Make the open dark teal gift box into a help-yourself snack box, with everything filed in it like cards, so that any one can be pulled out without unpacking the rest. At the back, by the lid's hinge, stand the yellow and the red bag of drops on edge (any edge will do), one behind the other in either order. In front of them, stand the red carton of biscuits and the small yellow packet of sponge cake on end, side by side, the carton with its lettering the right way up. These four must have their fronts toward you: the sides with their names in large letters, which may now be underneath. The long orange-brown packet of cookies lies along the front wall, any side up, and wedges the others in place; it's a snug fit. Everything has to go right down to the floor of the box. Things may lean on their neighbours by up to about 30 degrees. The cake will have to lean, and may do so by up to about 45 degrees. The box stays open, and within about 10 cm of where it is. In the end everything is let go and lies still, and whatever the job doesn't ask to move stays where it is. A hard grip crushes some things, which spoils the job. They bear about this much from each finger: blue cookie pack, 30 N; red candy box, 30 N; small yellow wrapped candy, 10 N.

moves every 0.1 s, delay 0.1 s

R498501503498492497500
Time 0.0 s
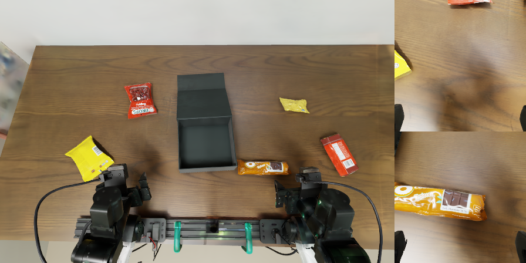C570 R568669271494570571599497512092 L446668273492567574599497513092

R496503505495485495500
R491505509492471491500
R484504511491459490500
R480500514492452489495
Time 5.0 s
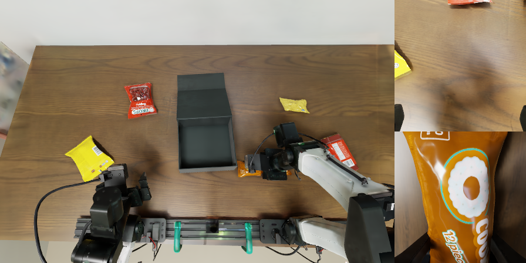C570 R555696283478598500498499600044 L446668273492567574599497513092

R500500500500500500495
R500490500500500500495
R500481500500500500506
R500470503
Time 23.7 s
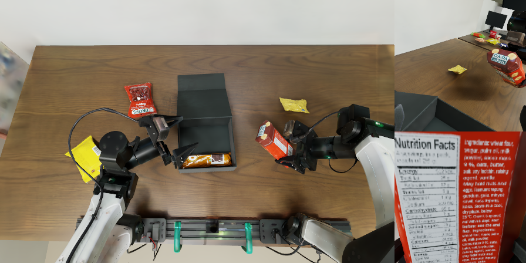C570 R552657292429569513529512595071 L496635297592507538538485409092

R419481492508477527500 L520494468517537498500
R430483490503481524500 L513496474513528498500
R442486488499485521500 L508496480510521499500
R460493488494490516500 L505496487506513500500
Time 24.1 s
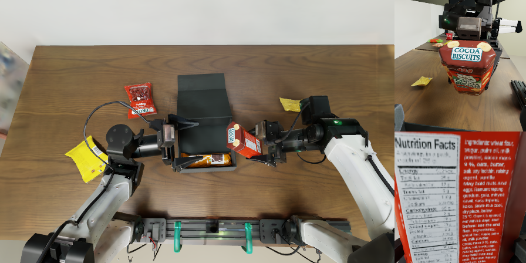C570 R528649292414551502501497600071 L500635291600501509509498400092

R472499489491493512500 L503495492504508500500
R485505491490497508500 L503494496504505500500
R491508493491499505500 L503495499504503500500
R495510493491500503500 L502494500504502500500
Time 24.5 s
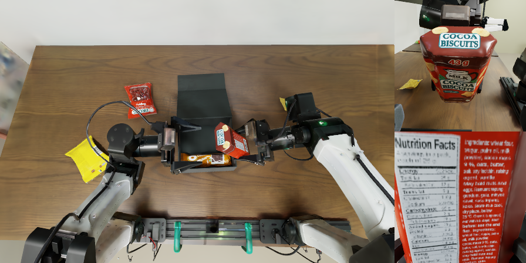C570 R522647291410544498496496600071 L500635289600501504504499400092

R496510492491499502500 L502495500504502499500
R497510492492499502500 L502496500503502499500
R497510493492499502500
R498510494493500502500
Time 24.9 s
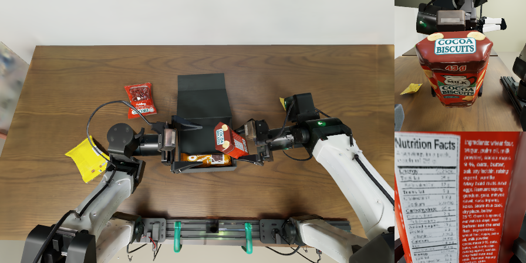C570 R522648290410543496495500600071 L501634289600500502502503400092

R498506496495500501500
R499502498
hold
hold
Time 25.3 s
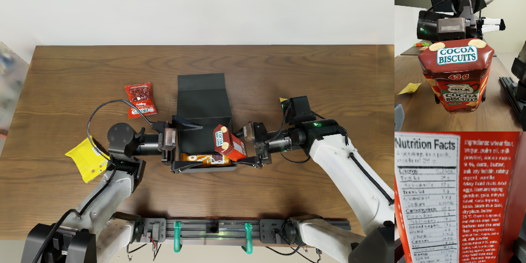C570 R521649289409541494495504600071 L501634289600500502502502400092

hold
hold
L512501501496497497500
L525502502492495493500
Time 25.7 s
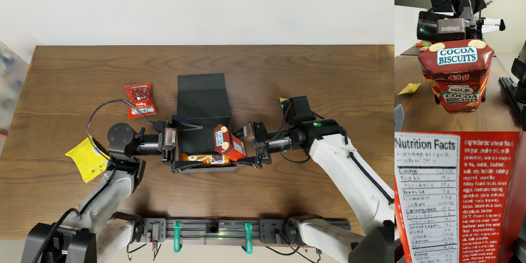C570 R521649289409541494495504600071 L502632288600499500500506400092

L530507504485493492500
L526513508479491494500
L515511510483490497500
L512508509489491498500
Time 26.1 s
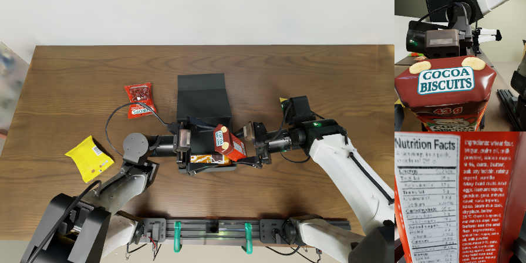C570 R521649289409541494495504600071 L512632288600492502502497400092

L511506507493494499500
L511507505495495500500
L510505504497496501500
L510503504498497501500
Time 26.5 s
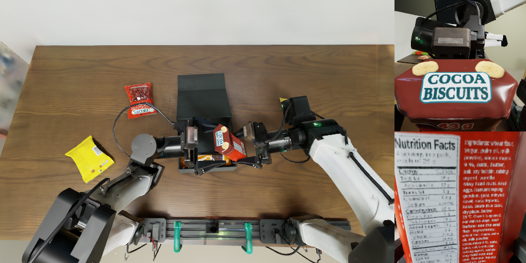C570 R521649289409541494495504600071 L516634289599492506505491401092

L509501504
L509500504
L509501504
L506501504
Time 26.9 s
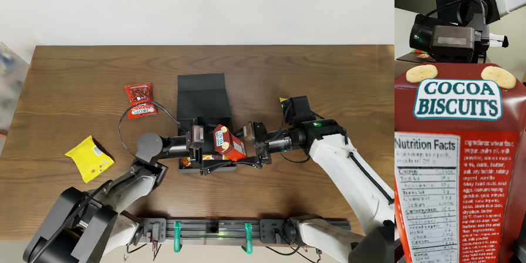C570 R521649289409541494495504600071 L519633289599492506505490401092

L503502503
L501502503
L501502503
L500502504
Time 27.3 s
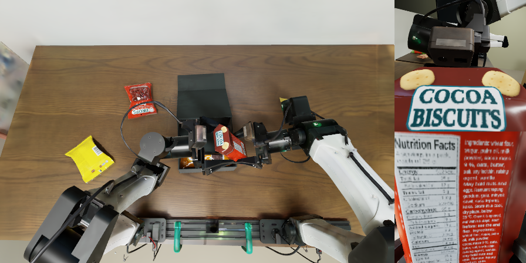C570 R521649289409541494495504600071 L520633289599492506505490401092

L500502504
L500501503501498500495
L500501503501498500495
L500501502500499500493
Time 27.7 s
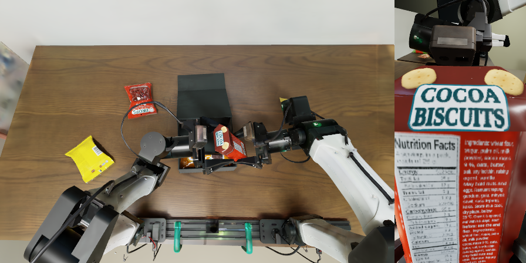C570 R521649289409541494495504600071 L520633290599492507507491401088

L499501501500499500493
L500501500500500500493
L500501499500500500493
L500501498500501500493
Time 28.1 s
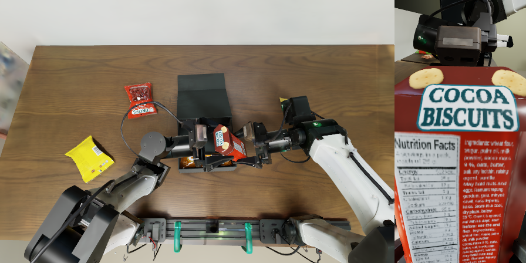C570 R521649289409541494495504600071 L520633290599492509508491401078

L499501498500501500493
L500501498500501500493
L500501498500501500493
L500501498500501500493
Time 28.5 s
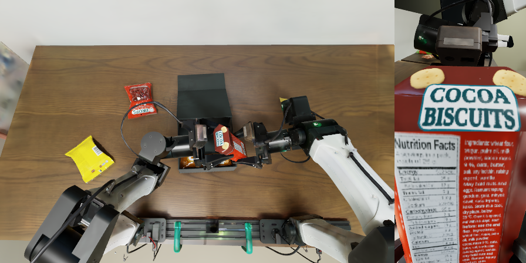C570 R521649289409541494495504600071 L520634290599492509508491401072

L499500499500501500493
L499500499500500500495
L499500499499500500506
hold
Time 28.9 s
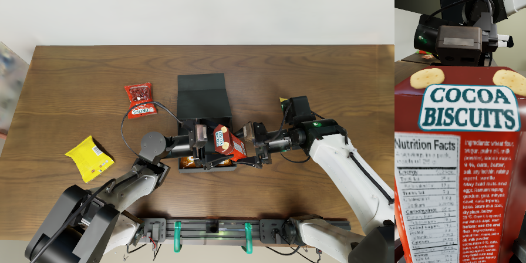C570 R521649289409542494495504600071 L520634290599492509508492401072

hold
R500500500500500500520
R500500500500500500520
R500500500500500500511
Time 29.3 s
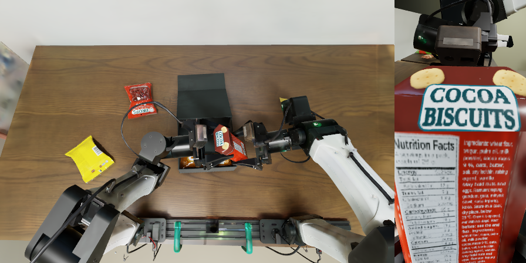C570 R521649289409542494495504600090 L520634290599492509508492401072

hold
hold
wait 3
R508496501
R515493501
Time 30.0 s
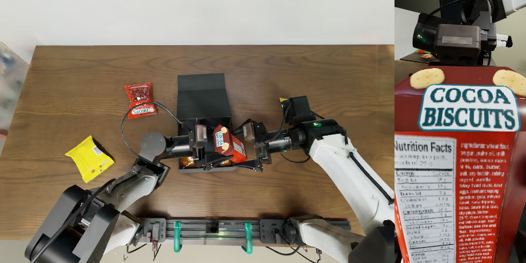C570 R522649288409542493495507600090 L520634290599492508508491401072

R528485506503500500500
R538477511508499501500
R546488525513497495500
R551504538517495487500
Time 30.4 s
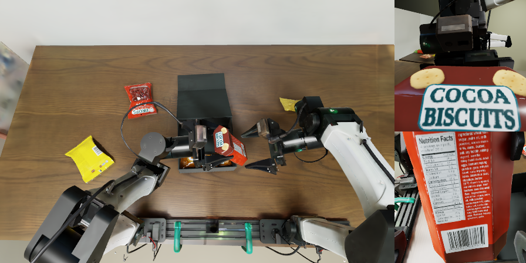C570 R533644289409542492499517599090 L520634290599492508507491401072

R556521546516494478500 L500502504499492502500
R561531546512493472500 L499505508497484504500
R564535546508494468495 L498505514497472507500
R566536545505495466495 L496504522497463509500
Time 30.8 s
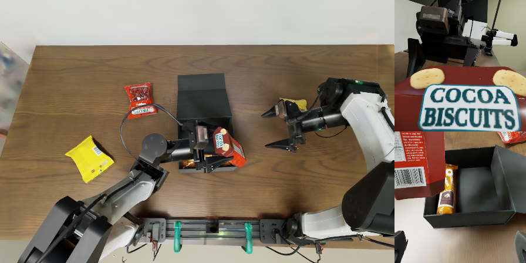C570 R550651307420561497499503600089 L520636289598499518518482403072

R567536545503496466493 L494504529498456511500
R569536547503498465494 L491504535499451511500
R571536547502498465493 L487507539498449512500
R572535547501499465495 L484504541497447513500
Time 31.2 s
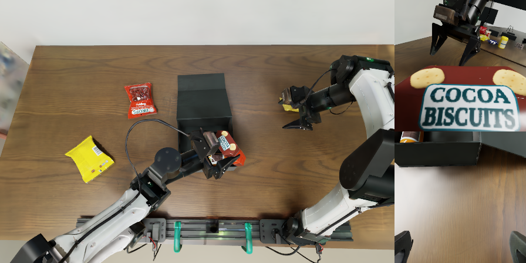C570 R569662324443582499496499600079 L521643291584517552555481418072

R573534547501500465500 L482497542497446512500
R574534547500501465500 L483489541498445509500
R567529540500502469500 L481493539498445509500
R559524533500502472500 L480495535498445509500
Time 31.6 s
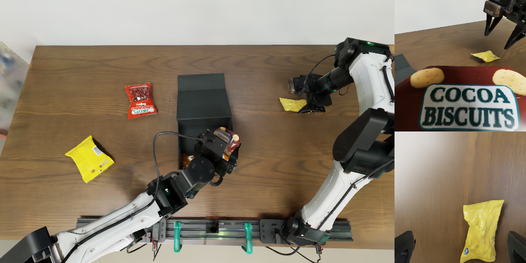C570 R588672341471596501494497600077 L520648300546537580588492453072

R545516521499502478500 L481492529500451506500
R536509515500502483500 L485486524503458502500
R525504508500502489500 L490483518505468497500
R518502503499502492500 L496483514506477495500
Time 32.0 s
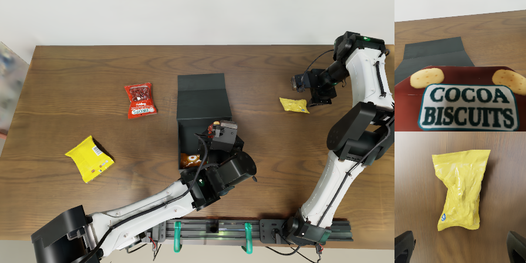C570 R597676347486599501494498600077 L515651306504546589600505492072

R514501501499502494500 L499485510506485495500
R512502501500502495500 L502487507506491496500
R511502501500502496500 L503489505505495497500
R510502499499502496500 L504491504504497499500
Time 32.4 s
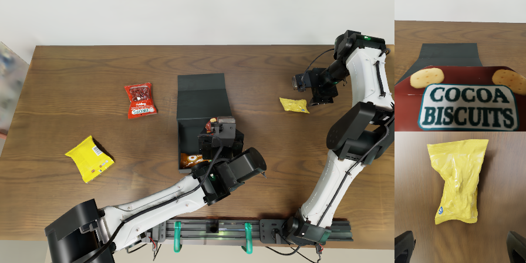C570 R598676347488599502494498600077 L514649308497544590600502503072

R509502500499502497500 L505492504504497499500
R506501500 L505492504504498499500
R504501501 L504493503503498500500
L502495502
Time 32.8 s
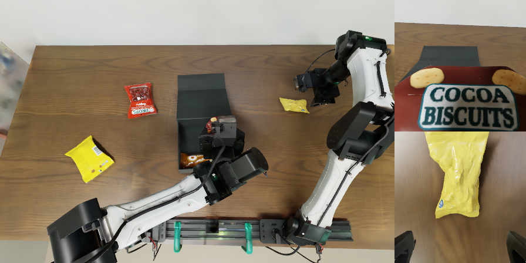C570 R600677347491600501496499600077 L514648308495542591600501505072

L502497501
hold
hold
hold
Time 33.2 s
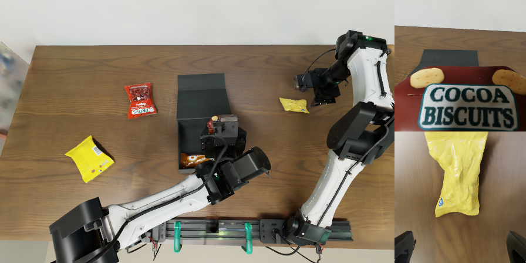C570 R600677347491600501496498600077 L515647309495541591600501506072

hold
L500510499499503499500
L500519498498505498500
L499536496497504500500
L497550494495504504500
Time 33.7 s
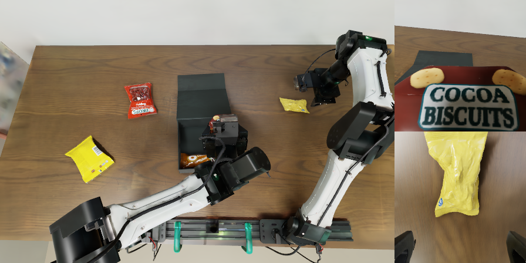C570 R600677347491600501496498600077 L516649309498539592600495504072

L497542495495503505500
L497540494495503505500
L499535493497503503500
L499531493497502503500
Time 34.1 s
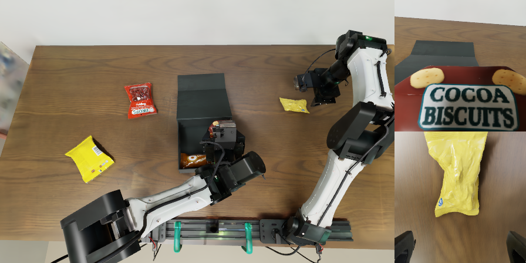C570 R600677347491600501496498600077 L517658309498540592600496503072

L497532492497502504500
L497528493498501502500
L496526493498501502500
L496524492497501502500
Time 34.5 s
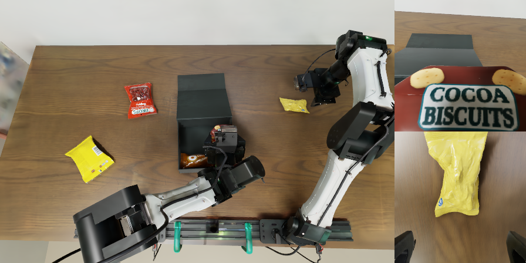C570 R600677347491600501496498600077 L518665308498541591600499502072

L495520492
L495519491
L495517492
L495516491
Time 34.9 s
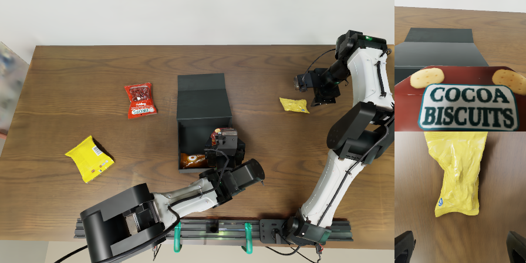C570 R600677347491600501496498600077 L519668306498542591600499502072

L495514490
L494514488
L494514490
L493514492
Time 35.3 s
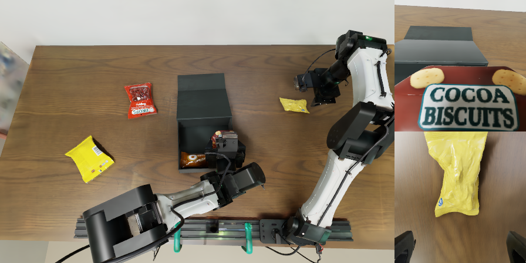C570 R600677347491600501496498600077 L519668305498541591600498503072

L493513494498501502500
L493513494497501502500
L493513495497501502500
L494512495498501502500
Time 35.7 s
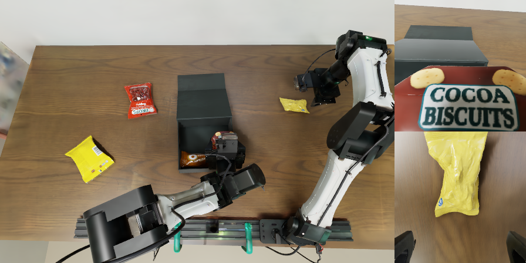C570 R600677347491600501496498600077 L519669304498541591600498503072

L495511496498501502500
L497507497
L499504498
L501502499
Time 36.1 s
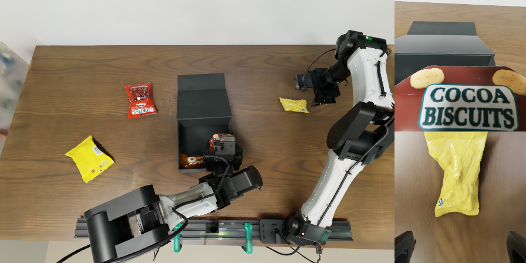C570 R600677347491600501496498600077 L517671303498542591600500503072

hold
hold
hold
hold
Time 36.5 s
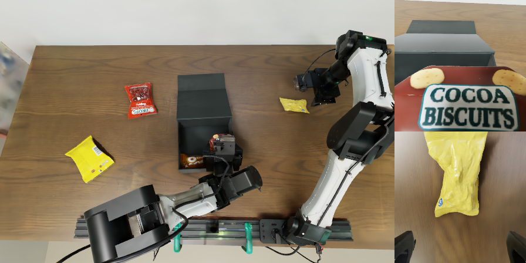C570 R600677347491600501496498600077 L517671303498543590600500502072

L500500500500501500520
L500500500500501500520
L499500500500500500511
hold
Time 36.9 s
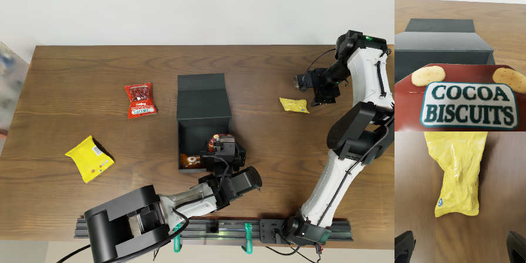C570 R600677347491600501496498600077 L518672303499543590600499502091

L499498501
L499498501
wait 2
L500494499
L500489497
L500479493
L504467491502499496500
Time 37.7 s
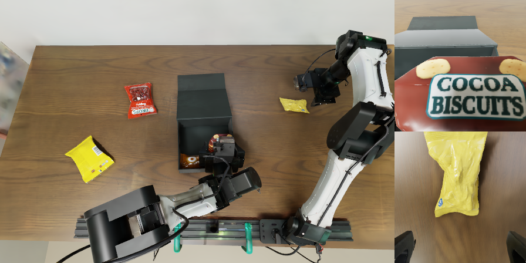C570 R600677347491600501496498600077 L516673301497545589600505501091

L507458493503499493500
L509454495504498491500
L507453498504497492500
L506453500504497492500
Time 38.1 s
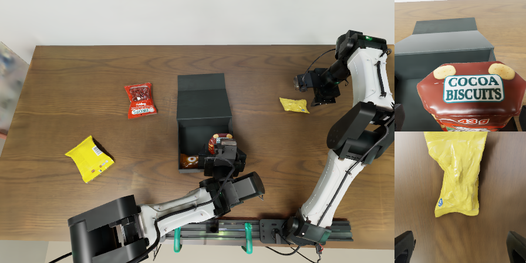C570 R600677347491600501496498600077 L516664298498546589600507499091

L506453502505497492500
L505453503505497492500
L487469510505491483500
L470485516505485474500
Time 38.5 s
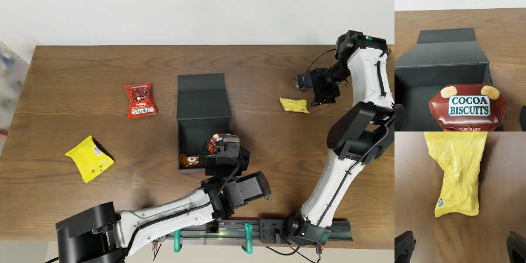C570 R600677347491600501496498600077 L516654297499545589600502501091

L450504522505479466500
L437520526503475464500
L434527525502475462495
L436528524502475461495
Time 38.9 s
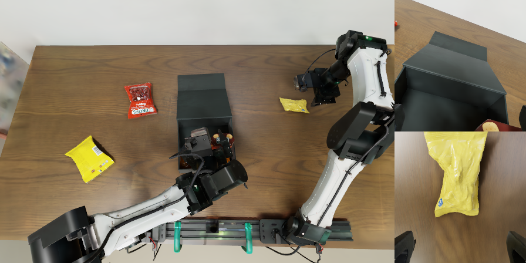C570 R600677347491600501496498600077 L498658306492541591591465524089

L437529523502476460493
L438530523502477459493
L439531522501478459493
L442531522501479459493
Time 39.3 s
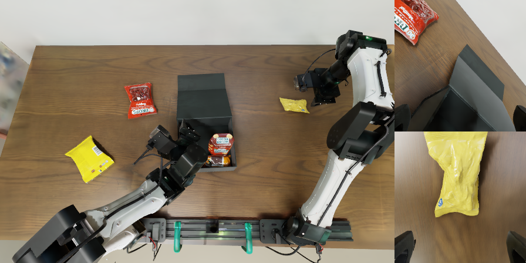C570 R600677347491600501496498600077 L475666315482541589558431543079

L444532522502480458493
L445537522501481458493
L454535517500484463493
L465530514500488467493
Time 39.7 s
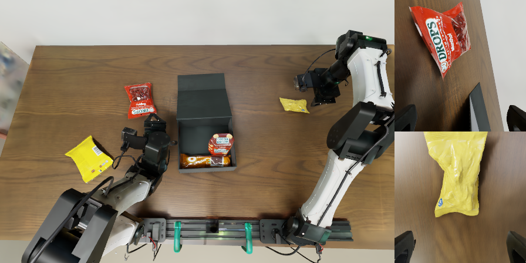C570 R600677347491600501496498600077 L453675323475545586514414550069

L480520510501493474493
L488514508501495480493
L497507505501498487493
L499502504501499491493
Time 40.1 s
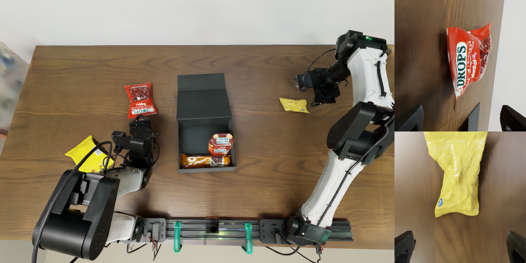C570 R600677347491600501496498600077 L446681325478550583493414550058

L500499504502500494493
L499498504502499496493
L499498504501499497493
L498499503501499498493
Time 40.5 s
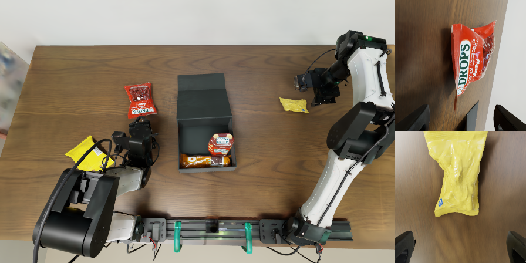C570 R600677347491600501496498600077 L447681325480550584490414550048

L498499503501499498493
L499499503501500499493
L500498503501500499493
L500497503
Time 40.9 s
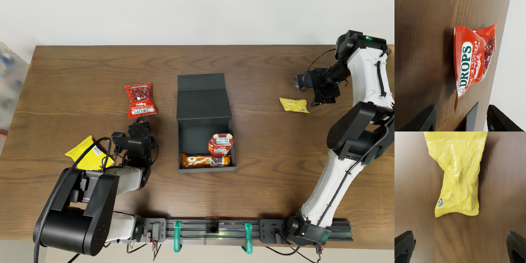C570 R600677347491600501496498600077 L446681325480551584489414549037

L500497503
L500497503
L500498502
hold
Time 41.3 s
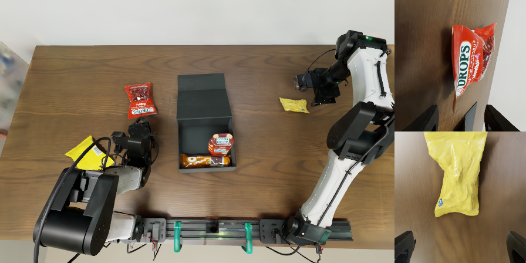C570 R600677347491600501496498600077 L446681326480550584489414549036

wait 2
L497509510
L494520519
L493524522
L494521520
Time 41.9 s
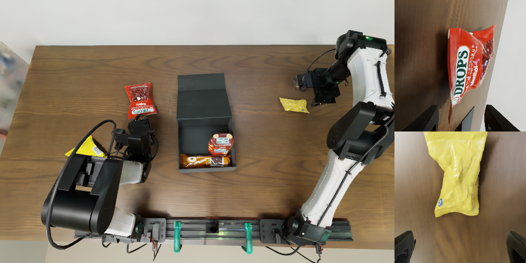C570 R600677347491600501496498600077 L444686331479550584487413548036

L496511520
L497505520
L498504519500502502500
L497505518499502502500
